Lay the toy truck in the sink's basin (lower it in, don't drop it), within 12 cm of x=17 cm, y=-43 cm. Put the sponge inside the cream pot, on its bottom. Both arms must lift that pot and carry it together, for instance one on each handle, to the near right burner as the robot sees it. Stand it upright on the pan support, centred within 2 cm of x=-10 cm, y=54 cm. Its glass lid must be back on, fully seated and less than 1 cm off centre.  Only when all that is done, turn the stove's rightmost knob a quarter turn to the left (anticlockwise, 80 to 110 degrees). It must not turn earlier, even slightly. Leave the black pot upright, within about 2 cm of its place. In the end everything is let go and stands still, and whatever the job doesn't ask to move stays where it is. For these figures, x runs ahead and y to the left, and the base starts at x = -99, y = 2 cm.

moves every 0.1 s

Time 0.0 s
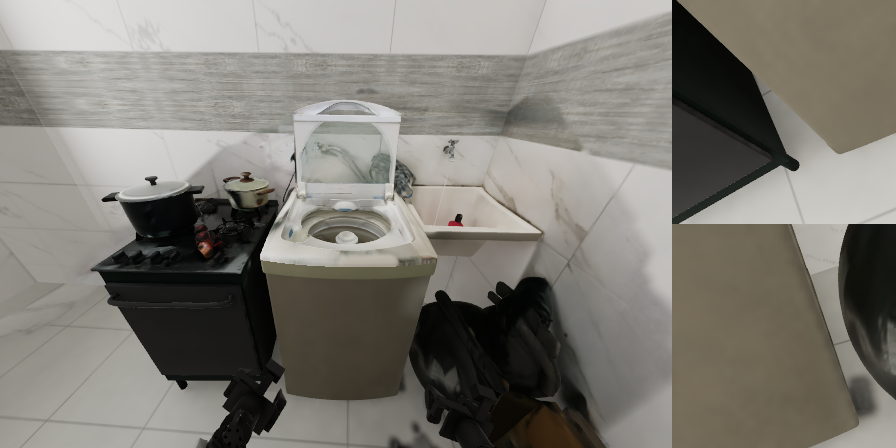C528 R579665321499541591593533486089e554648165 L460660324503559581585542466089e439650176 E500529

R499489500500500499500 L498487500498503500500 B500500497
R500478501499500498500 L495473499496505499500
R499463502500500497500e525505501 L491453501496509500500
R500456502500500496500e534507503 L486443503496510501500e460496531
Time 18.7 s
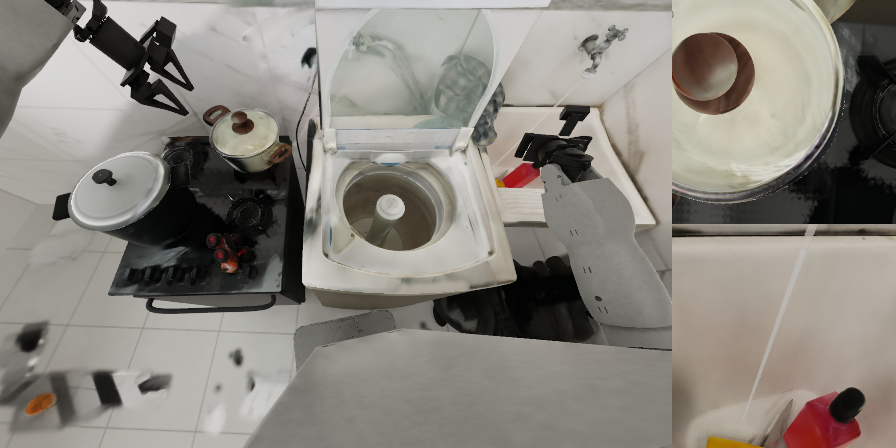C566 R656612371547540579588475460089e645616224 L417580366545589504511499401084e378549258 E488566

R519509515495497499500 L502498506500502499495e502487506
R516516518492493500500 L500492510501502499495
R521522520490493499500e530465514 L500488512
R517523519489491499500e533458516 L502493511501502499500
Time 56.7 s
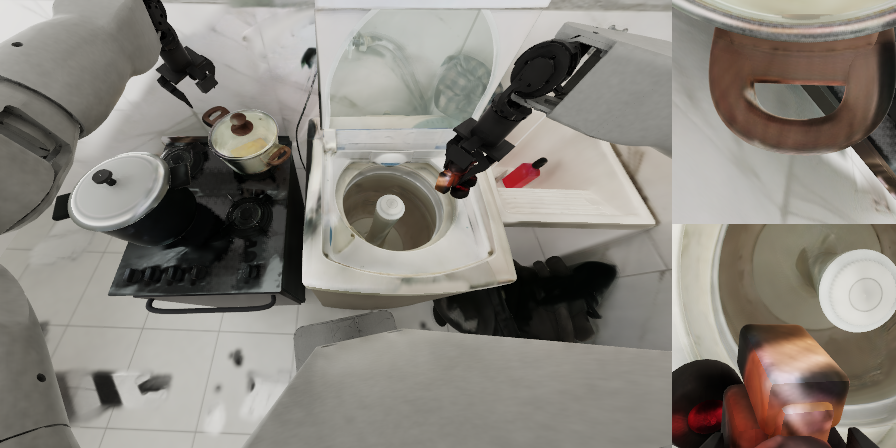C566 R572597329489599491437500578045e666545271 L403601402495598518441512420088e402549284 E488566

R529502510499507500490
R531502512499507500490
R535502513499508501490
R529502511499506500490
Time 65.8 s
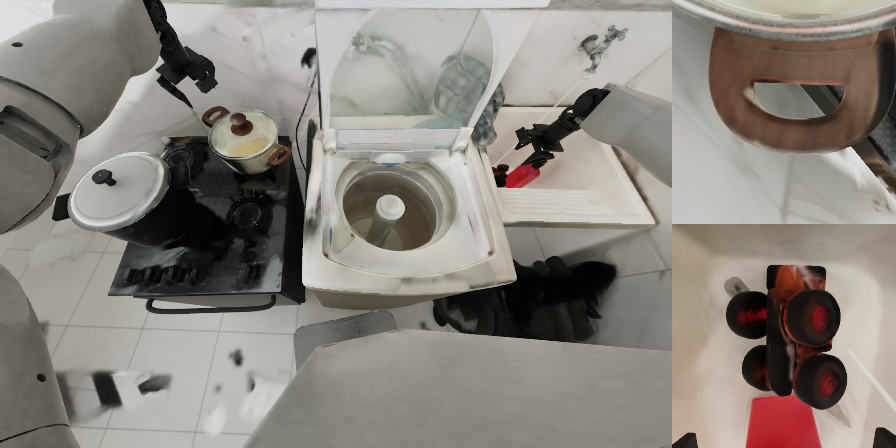C566 R666645384489599507498492600064e660562275 L403602402495598518441512420088e402549284 E488566

hold
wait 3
R498485495499497499507 L499506499499500499500
R496471489498494499507 L499514499498500498500
R494467491499494500505 L499518499498500497500
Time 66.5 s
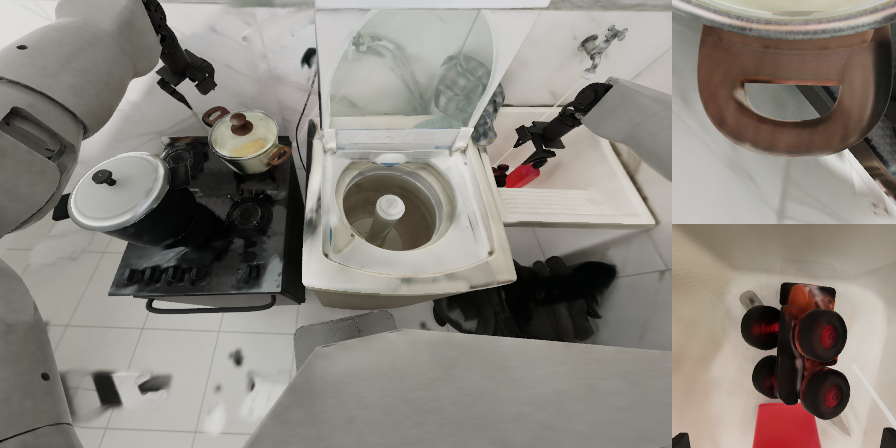C566 R662639382488599504492495600070e662560274 L401604402496599516441511420088e403550284 E488566

R500464490500495499509 L501519499498500497500
R500465486499494498509 L502518500498500497500
R495464484498493499506 L501518500498500497500
R496473491499495500500 L502513501
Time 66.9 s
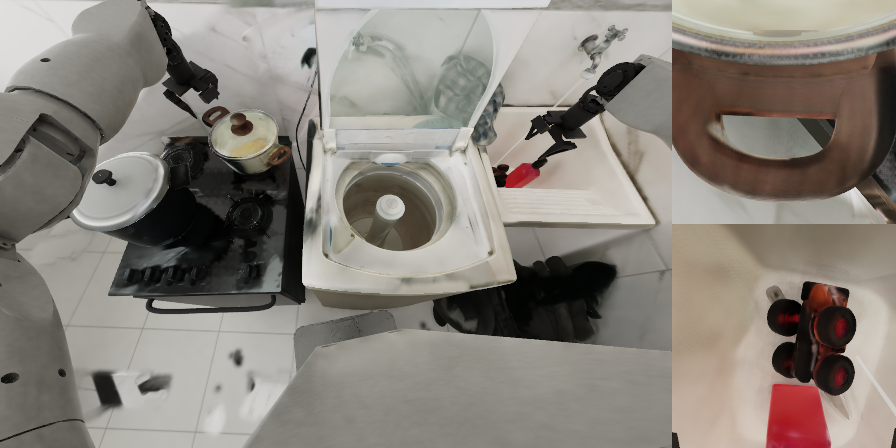C566 R661626377489599501484497599078e666555269 L401611402499599514441510420088e405553286 E488566

R492475490499494499507 L504512499499500498500
R488474486499493499507 L504511498
R482469483499491499505 L505513498499500498500
R490476489500494499500 L503510498
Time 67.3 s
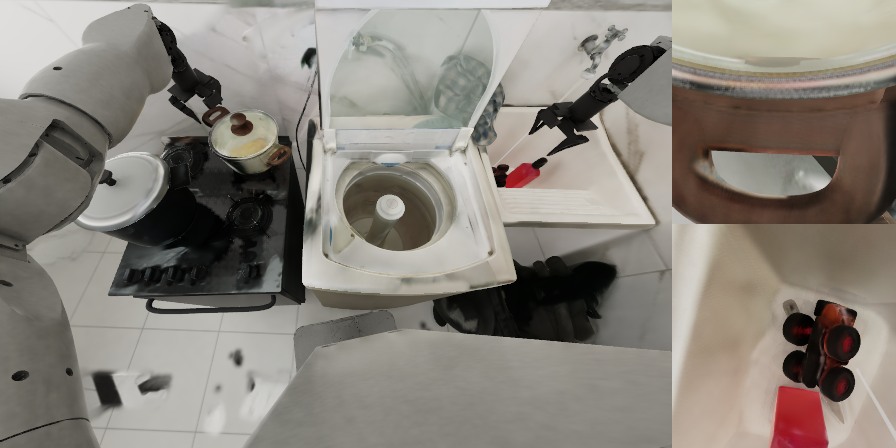C566 R656618372490600498476500597083e668552266 L402614401500599513441511420088e406555286 E488566

R487479488500494500505 L505508497
R481481484499492500505 L506506497
R474479480499490499500 L507506497
R483485487500493499500 L503504497
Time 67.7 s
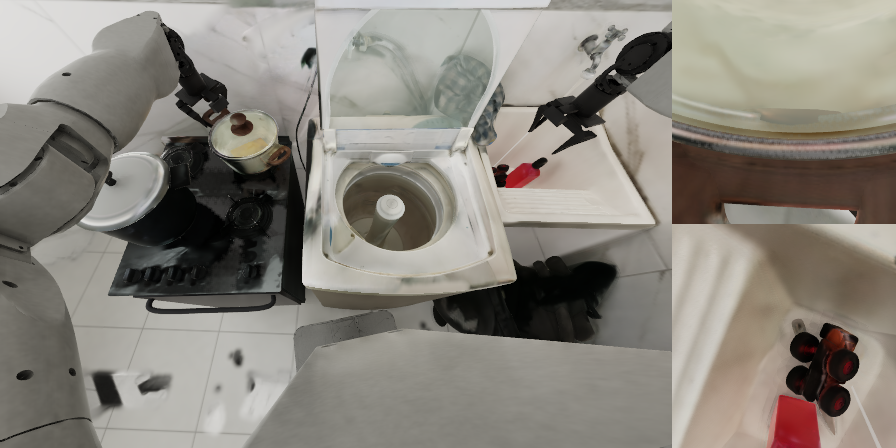C566 R647610366491600496464501593087e670549262 L405617400501599512441511420088e406556286 E488566

R481487488500493500500 L498503497500499499460
R476490485499492500500 L497501498500499499460
R468489481499490500500 L498500499500499499460
R477491488500493500500 L498500499500499500460
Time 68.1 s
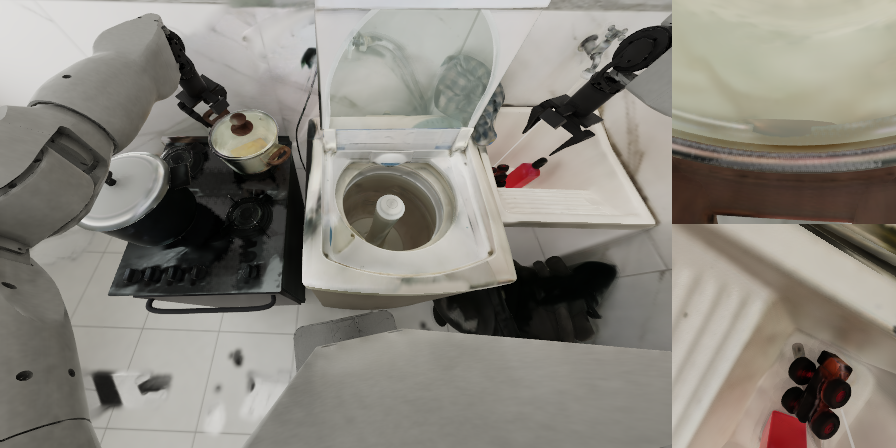C566 R640606361492600494456502590087e671548259 L405618400501599512441510420081e406556285 E488566

R477493488501494500500 L498500499500500500460
R473494486500493500500
R467494482500491500500
R476495488500493500500
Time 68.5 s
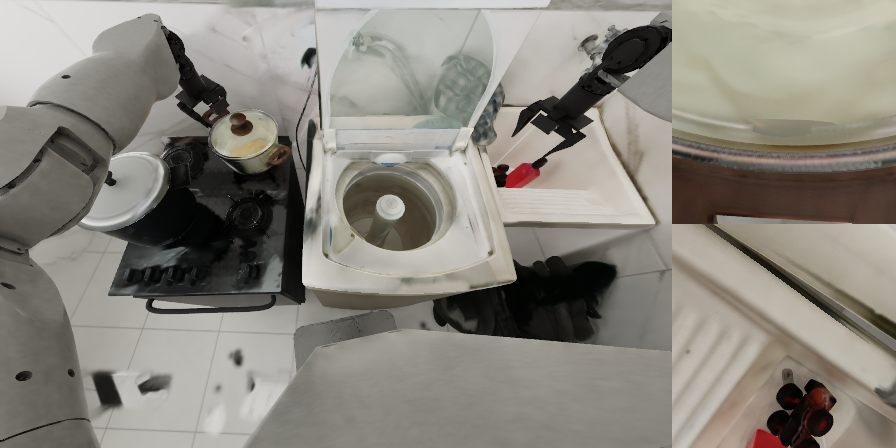C566 R628604356493600494446502584087e671548258 L405618400501599512441510420081e406556285 E488566

R476494488500494500500
R472494486500493500500
R465493484501491500500
R475494488501493500500
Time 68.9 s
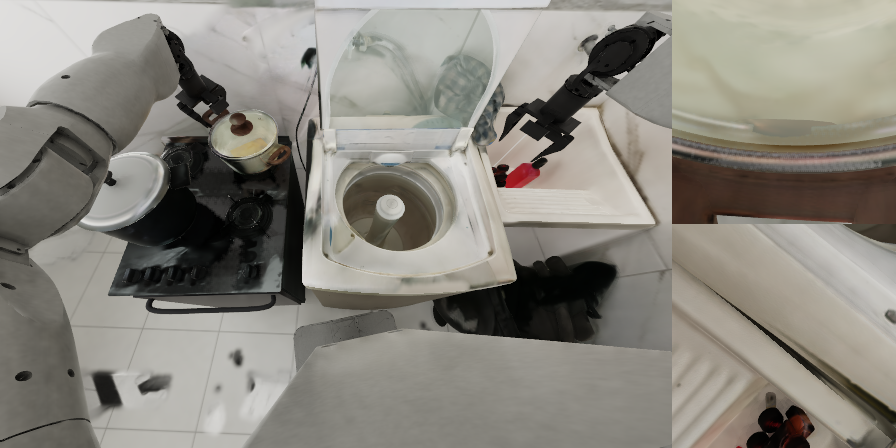C566 R618602351493600493438501579087e671547258 L405618400501599512441511420081e405556285 E488566

R476495489500493500500
R471494488500492500500
R464493486501490501500
R471495490501492501500
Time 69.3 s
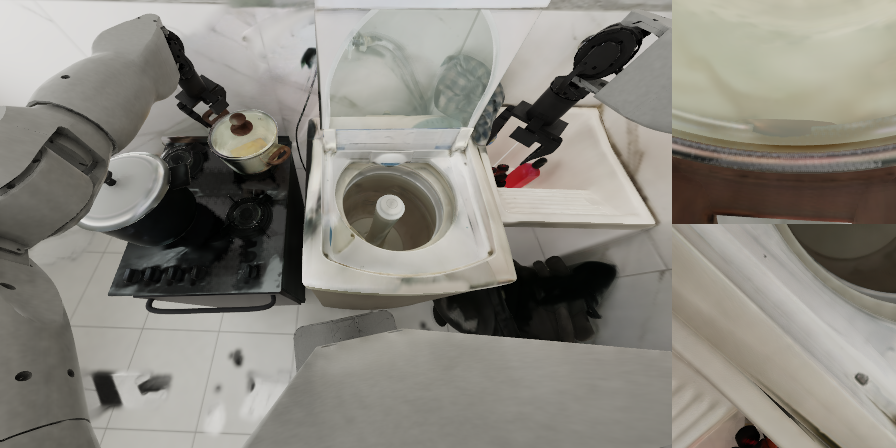C566 R606600346494600493429501571087e671548260 L405618400502599512441511420081e405556285 E488566

R473496491501492500500
R470495490502491500500
R463494487502489501500
R471495491502491501500
